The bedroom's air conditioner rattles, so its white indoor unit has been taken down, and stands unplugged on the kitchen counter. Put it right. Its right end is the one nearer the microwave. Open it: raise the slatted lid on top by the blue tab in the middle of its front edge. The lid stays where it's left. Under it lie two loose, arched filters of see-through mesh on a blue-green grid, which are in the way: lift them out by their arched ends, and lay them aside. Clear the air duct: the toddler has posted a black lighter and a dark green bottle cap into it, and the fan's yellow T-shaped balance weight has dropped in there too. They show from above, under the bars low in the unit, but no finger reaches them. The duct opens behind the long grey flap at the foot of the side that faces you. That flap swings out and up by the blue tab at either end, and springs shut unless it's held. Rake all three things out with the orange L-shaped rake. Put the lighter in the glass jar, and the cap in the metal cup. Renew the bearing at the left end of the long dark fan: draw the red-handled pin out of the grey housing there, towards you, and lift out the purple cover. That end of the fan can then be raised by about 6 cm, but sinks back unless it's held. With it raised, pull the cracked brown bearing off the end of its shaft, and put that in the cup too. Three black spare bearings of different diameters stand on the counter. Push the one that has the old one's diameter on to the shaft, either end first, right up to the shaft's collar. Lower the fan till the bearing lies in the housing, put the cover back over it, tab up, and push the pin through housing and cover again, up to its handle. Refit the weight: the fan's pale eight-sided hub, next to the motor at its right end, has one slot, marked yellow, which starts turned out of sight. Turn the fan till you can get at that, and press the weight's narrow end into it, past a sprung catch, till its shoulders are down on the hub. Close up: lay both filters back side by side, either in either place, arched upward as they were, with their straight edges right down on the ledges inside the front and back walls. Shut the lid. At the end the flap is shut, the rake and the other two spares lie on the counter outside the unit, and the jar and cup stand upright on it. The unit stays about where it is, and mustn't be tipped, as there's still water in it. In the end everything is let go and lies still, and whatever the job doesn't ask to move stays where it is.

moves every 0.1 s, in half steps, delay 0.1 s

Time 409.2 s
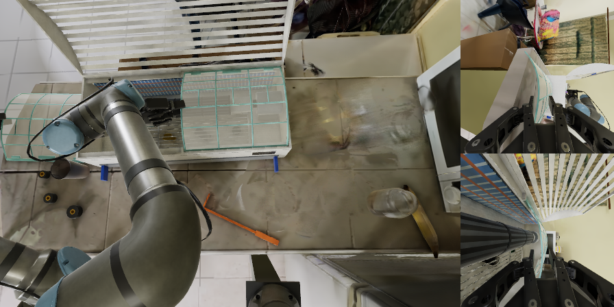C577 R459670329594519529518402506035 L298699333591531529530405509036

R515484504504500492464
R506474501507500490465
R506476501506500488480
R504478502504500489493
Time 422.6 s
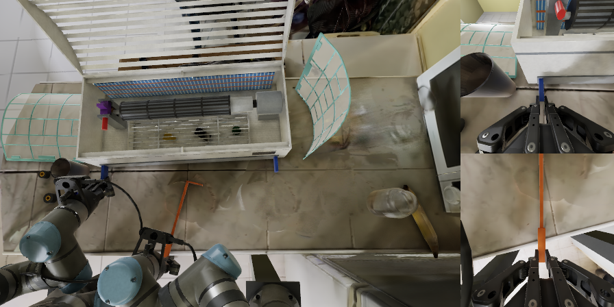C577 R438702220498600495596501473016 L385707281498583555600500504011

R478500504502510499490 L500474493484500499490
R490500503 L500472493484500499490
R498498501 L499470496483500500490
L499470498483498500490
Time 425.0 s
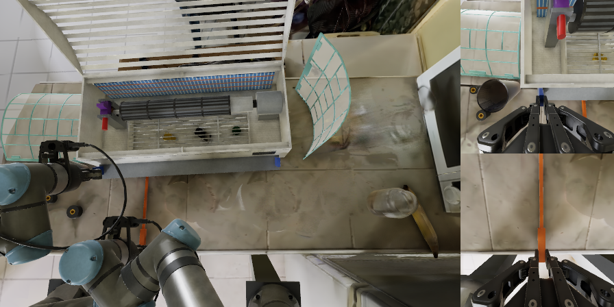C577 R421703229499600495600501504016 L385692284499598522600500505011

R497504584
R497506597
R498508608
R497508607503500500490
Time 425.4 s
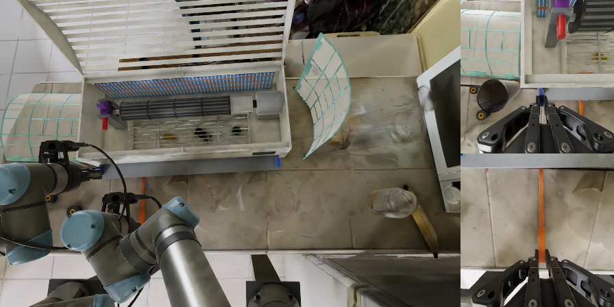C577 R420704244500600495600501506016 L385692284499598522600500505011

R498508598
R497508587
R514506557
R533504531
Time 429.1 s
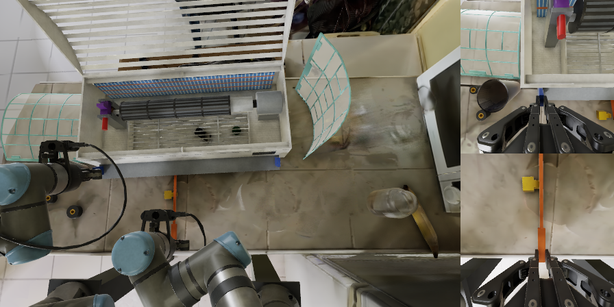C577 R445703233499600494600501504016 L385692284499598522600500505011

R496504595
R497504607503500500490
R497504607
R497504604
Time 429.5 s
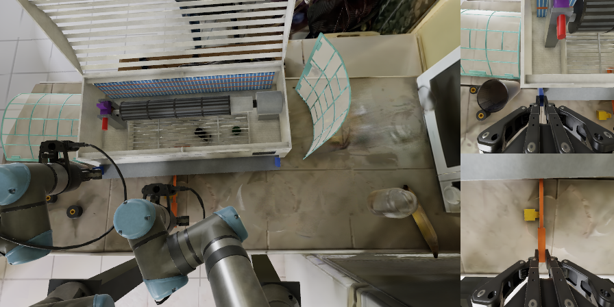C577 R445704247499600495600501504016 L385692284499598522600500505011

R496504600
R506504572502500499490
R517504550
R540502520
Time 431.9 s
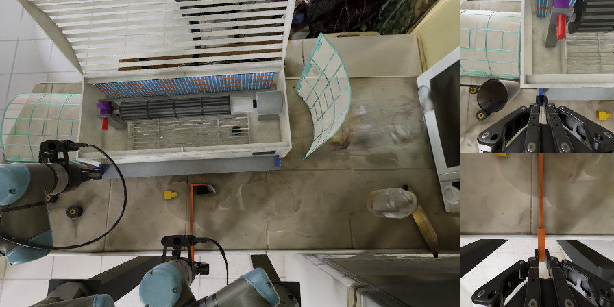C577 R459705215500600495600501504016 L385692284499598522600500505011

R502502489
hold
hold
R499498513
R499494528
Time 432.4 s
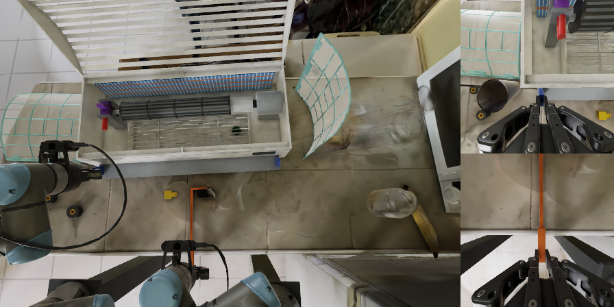C577 R459705213500600494600501504016 L385692284499598522600500505011

R506488552
R516486563
R545492554
R566496539
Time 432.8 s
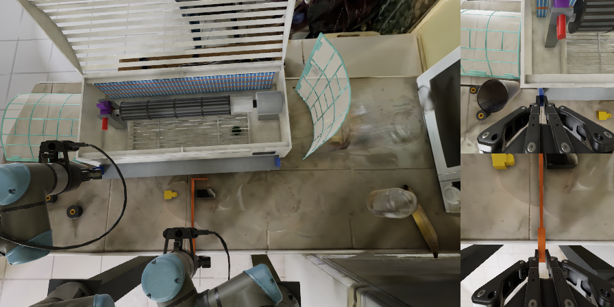C577 R461703222499600494600501504016 L385692284499598522600500505011

R582500527
R582500524
R565502534
R543500545
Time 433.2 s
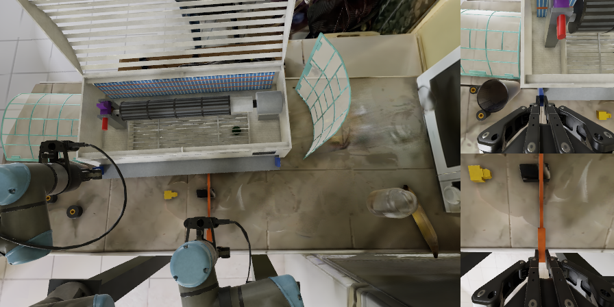C577 R475703227499600494600501504016 L385692284499598522600500505011

R517500560
R506500565
R499504583
R498506596
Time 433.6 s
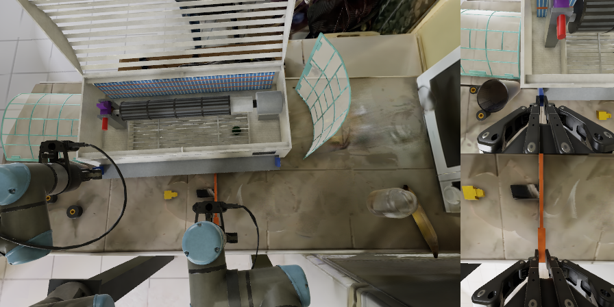C577 R478703236499600494600501504016 L385692284499598522600500505011

R497508607503500500490
R497508607
R496508600
R496506592
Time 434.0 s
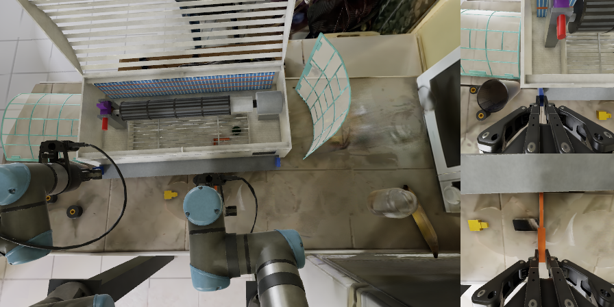C577 R478705257499600496600501504016 L385692284499598522600500505011

R511504562
R524502537
R547502513
R558500507
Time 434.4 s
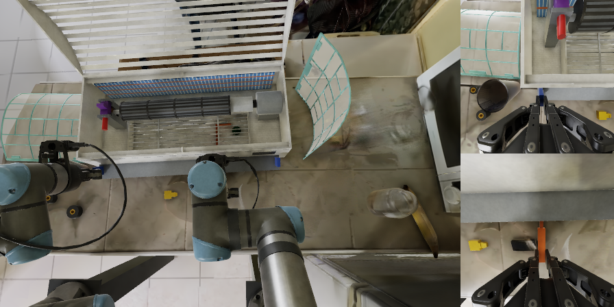C577 R480705267499600495600501504016 L385692284499598522600500505011

R556500498
R547500493
R528502467
R515502447
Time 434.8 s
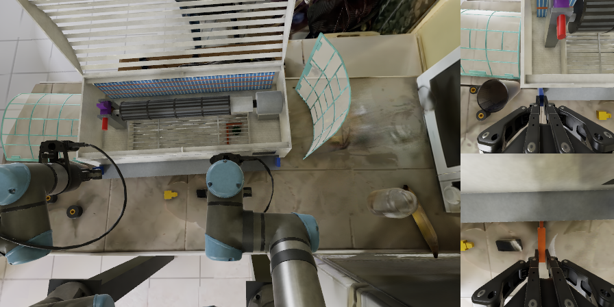C577 R489705267499600496600501504016 L385692284499598522600500505011

R505500422
R504498415
R505496409
R505496409
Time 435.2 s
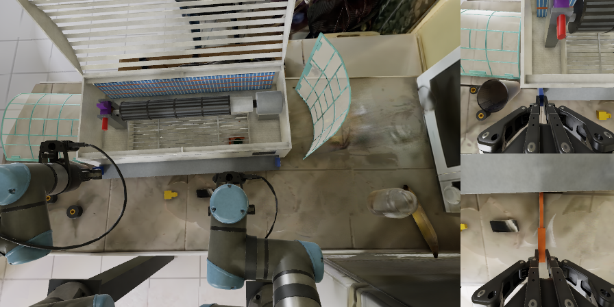C577 R490705253499600495600501504016 L385692284499598522600500505011

R504496410
R504498410497500500490
R487498422497508500490
R473500430497514500490
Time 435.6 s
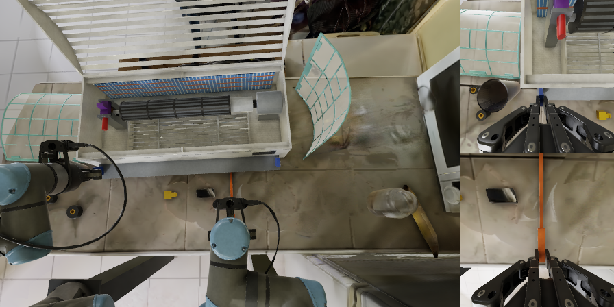C577 R491705237499600495600501503016 L385692284499598522600500505011

R455500446500522500490
R447502455500526500490
R442502461500528500490
R442504461500528500490
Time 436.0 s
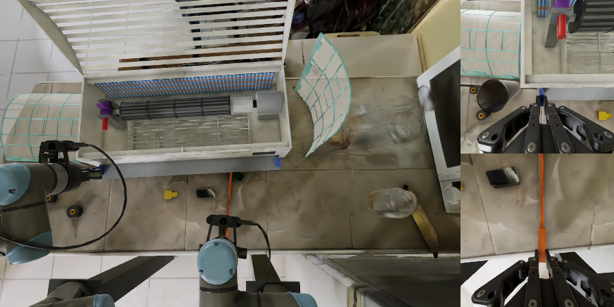C577 R483705227499600494599501489016 L385692284499598522600500505011

R443504460500528500490
R443504460500528500490
R451502467500524500490
R462502476500518500490
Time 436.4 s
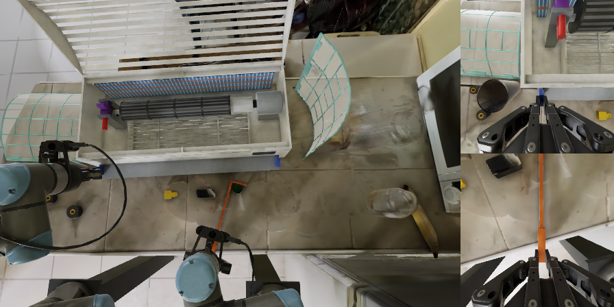C577 R473705220498600495596501472016 L385692284499598522600500505011

R479500488500510500490
R492500496
hold
hold
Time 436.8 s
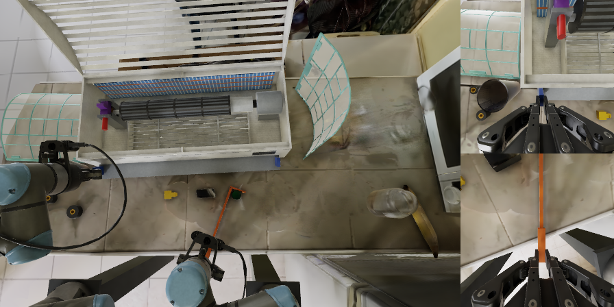C577 R469705217498600495594501466016 L385692284499598522600500505011

hold
R498486507 L500500500500500500534
R496474511 L500498500500500500534
R495464521500508500490 L500500500500500500534
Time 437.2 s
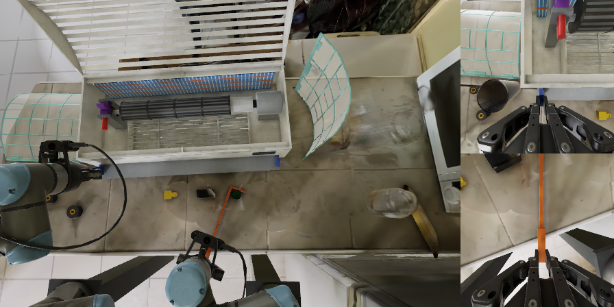C577 R469704218498600495594501466016 L385692284499598522600500505016

R497462527502518499490 L500500500500500500523
R501476534503538498490 L500486497500500500510
R506494535503550498490 L500472493
R510508544503572498490 L499440486
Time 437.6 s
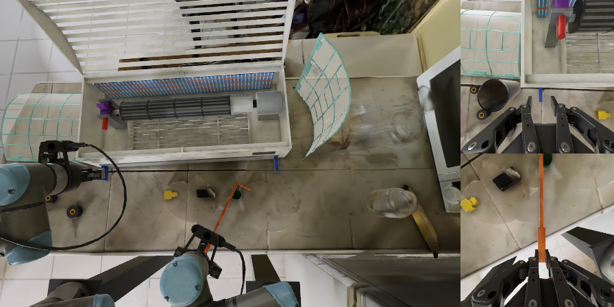C577 R468699223498600496588500452016 L385690284499598522600500505045

R512510551504586495490 L501422482
R511510552504590495490 L501428484
R511510549504582495490 L502450489
R511514542505568496490 L499480496
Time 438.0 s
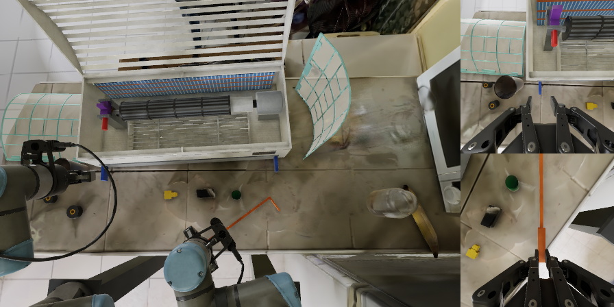C577 R470700231499600499558500418016 L385679281499598522600500505045

R510518537502560496490 L499490498
R507532522500538497490
R504542512499520498490
R501542502
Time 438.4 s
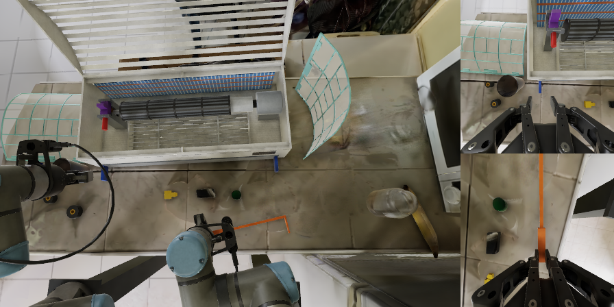C577 R472704238501600501522501402016 L385677281499598522600500505045

R502534499
R502518499
R502508499
R500500500502500499523
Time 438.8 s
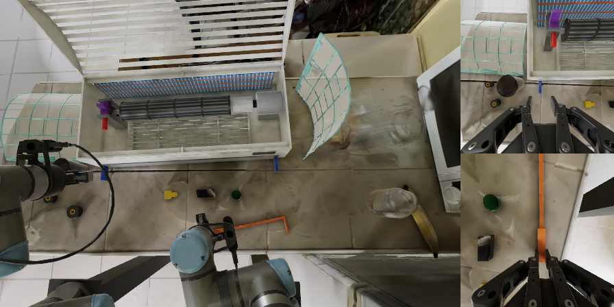C577 R472710238501600501521500402016 L385677281499598522600500505045

R502502499502500499523
R500502500500500500523
R502502499500500500516
hold
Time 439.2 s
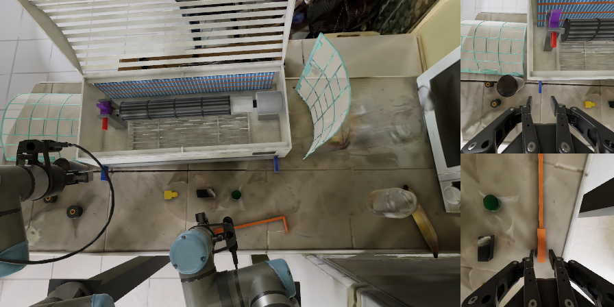C577 R472710238502600501521501402035 L385677281499598522600500505045

hold
hold
hold
R500486500
R500470500
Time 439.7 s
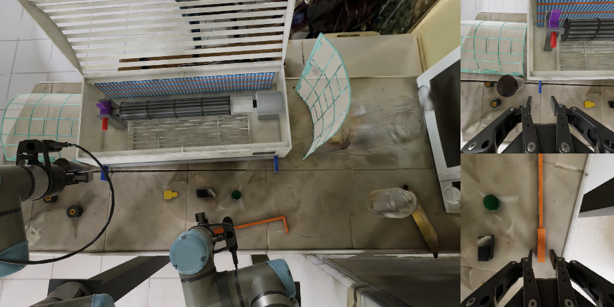C577 R472710238501600501521501402039 L385677281499598522600500505045

R496456508499502496512
R492456516501502492512
R477468547504506475511
R467482567506508461500
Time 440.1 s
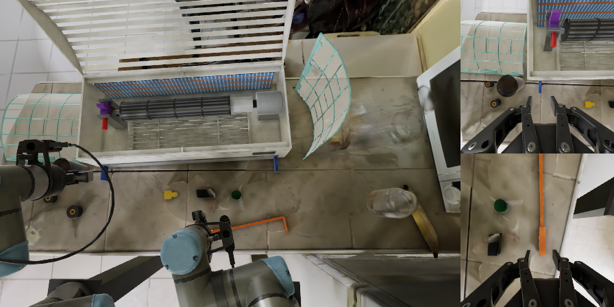C577 R471703240506600502520500402051 L385677281499598522600500505045

R450492597507512442500
R443490609509512434500
R443490609508512437500
R451490596508512444500
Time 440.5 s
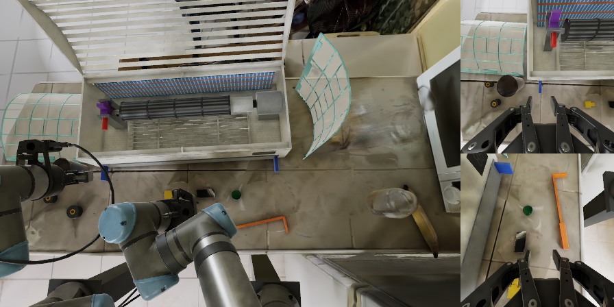C577 R462700257540591505513499401051 L385677281499598522600500505045

R467492567504508462500
R476496545504506475500
R490498517500502490500
R496500508
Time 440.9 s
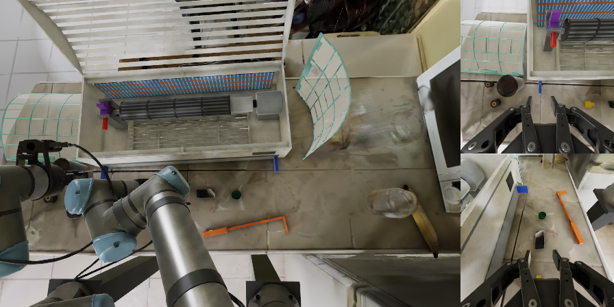C577 R456699269560580504507500400051 L385677281499598522600500505045

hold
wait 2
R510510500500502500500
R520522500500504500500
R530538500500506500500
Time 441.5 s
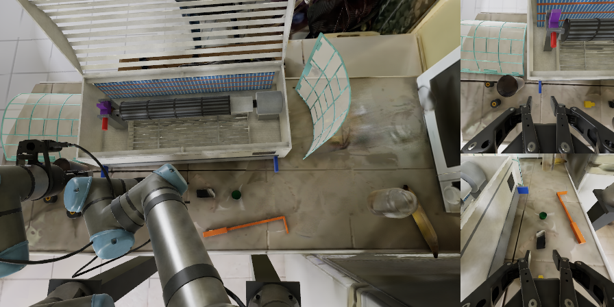C577 R457700269561579504507500400051 L385677281499598522600500505045

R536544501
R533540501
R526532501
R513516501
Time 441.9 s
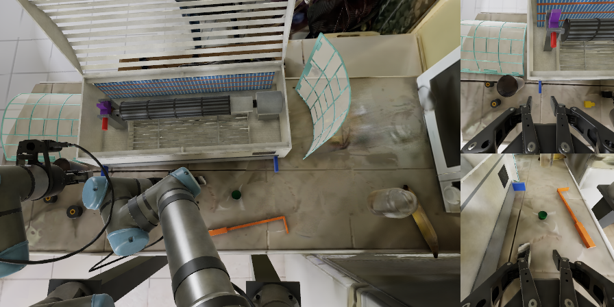C577 R463707269561579503505500400051 L385677281499598522600500505045

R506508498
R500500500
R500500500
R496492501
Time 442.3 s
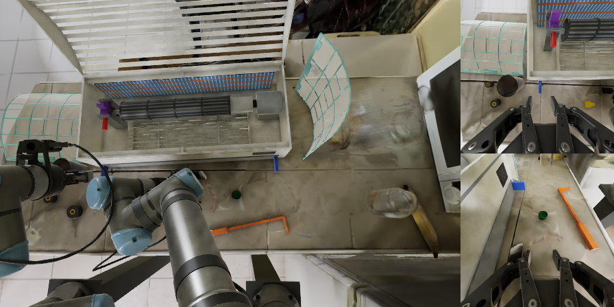C577 R463708269561579503505500400051 L385677281499598522600500505045

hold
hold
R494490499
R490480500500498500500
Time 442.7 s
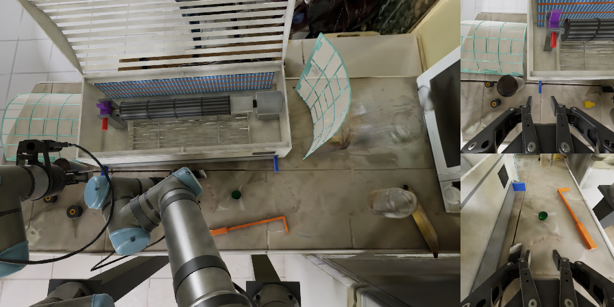C577 R463707270561579503505500400051 L385677281499598522600500505045

R485476513500482500506
R483482525501466502506
R479486543503444500506
R477488549502434499500
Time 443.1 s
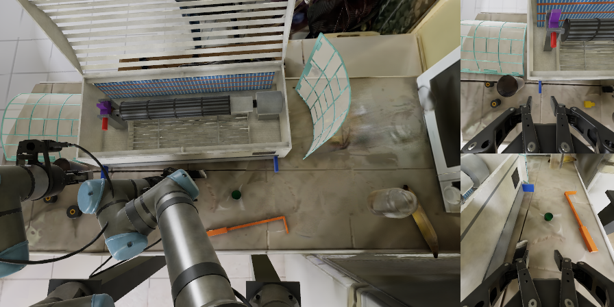C577 R460704272560579511518500402057 L385677281499598522600500505045

R477490549500434497500
R481492541499442498500
R486494528500460500500
R491494519500474500500
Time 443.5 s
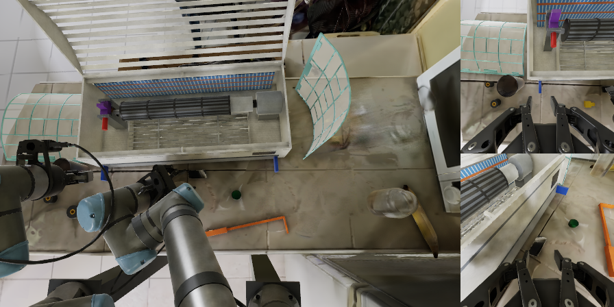C577 R456702281552579534554500416057 L385677281499598522600500505045

R497498510500490500500
R501498504
hold
hold
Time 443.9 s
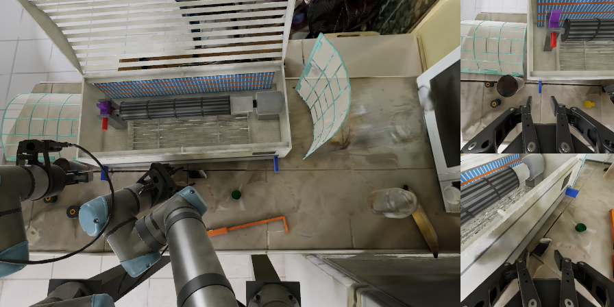C577 R456701282549579538561500421057 L385677281499598522600500505045

hold
R505512504
R509522506
R516534508
R519534509
R517532510
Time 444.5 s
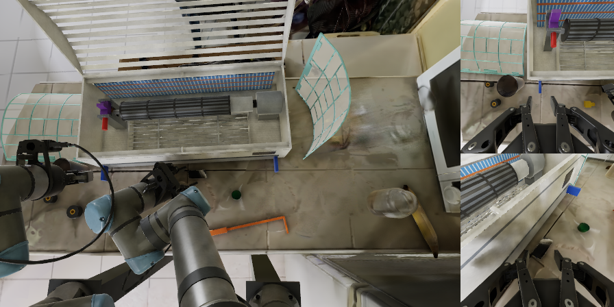C577 R457705284549579538561501421057 L385677281499598522600500505045

R514526509
R513516498
R518508487
R519502476
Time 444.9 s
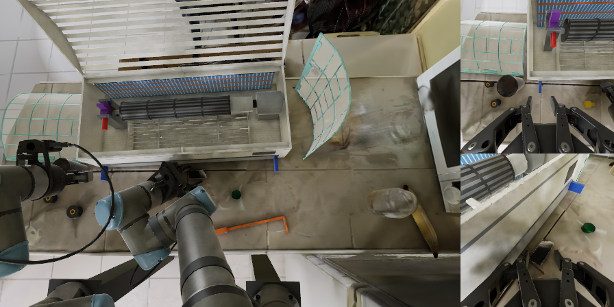C577 R460709284549579538561500421057 L385677281499598522600500505045

R521500475
R518500474
R516500478
R509500488
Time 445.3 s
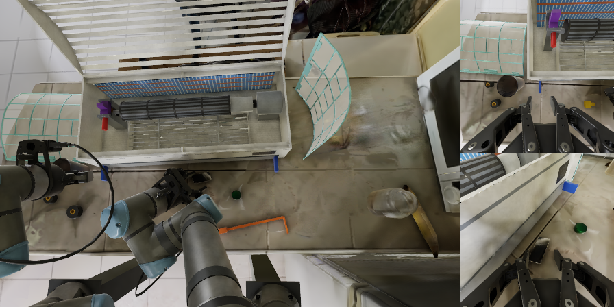C577 R464709280549579538561500421057 L385677281499598522600500505045

R504500495
R500500500
hold
R500496500500510500500
R500494500500520500500
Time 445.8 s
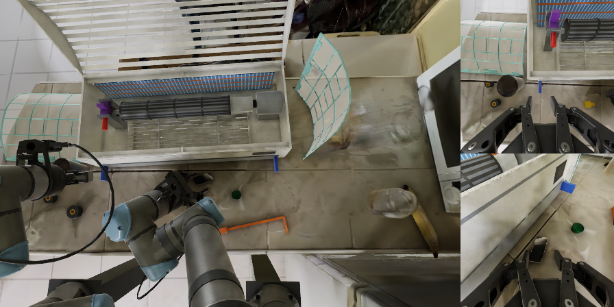C577 R465709278549579537560500420057 L385677281499598522600500505045

R498494501500518500500
R498496501500508500500
R500498500500500500460
R500498500500500500460
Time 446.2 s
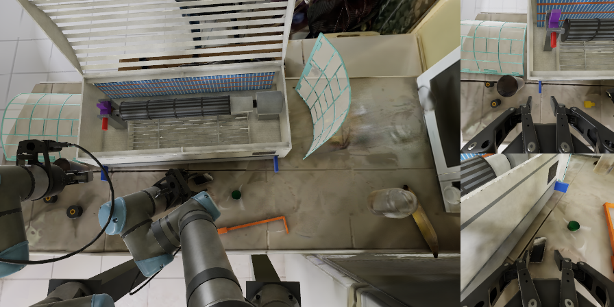C577 R465709278552579533553500415057 L385677281499598522600500505045

R500500500500500500460
R500500500500500500460
R498500501500500500472
R498500501500500500472
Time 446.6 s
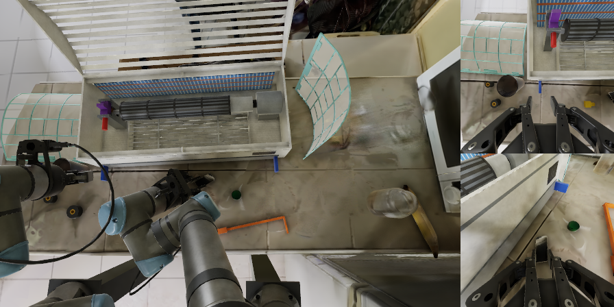C577 R465709278552579533553500415028 L385677281499598522600500505045

R500486500500500500472
R500472500
R522444493495494504490
R545428487488490507490
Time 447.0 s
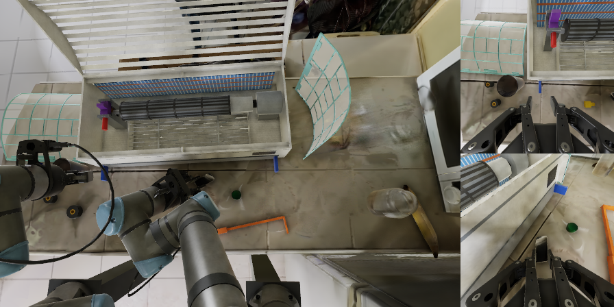C577 R465705278552579533554500416028 L385677281499598522600500505045

R584416476478482511490
R601418472473478515490
R620424471472474516490
R625430475472476516490
